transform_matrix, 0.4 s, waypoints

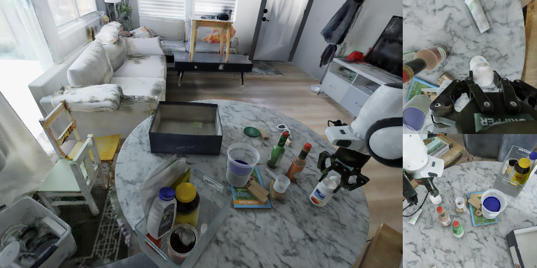R 344 -136 117, 0 2 -100, -99 16 0, 47. Camera 339 478 607, 57 -55 -61, -65 -75 8
matrix: -0.161 -0.987 -0.001 0.344 -0.987 0.160 0.016 -0.136 -0.016 0.004 -1.000 0.117; gripper: 0.047

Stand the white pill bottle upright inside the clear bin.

matrix: -0.186 -0.983 0.004 0.406 -0.983 0.186 0.001 -0.052 -0.002 -0.004 -1.000 0.208; gripper: 0.007
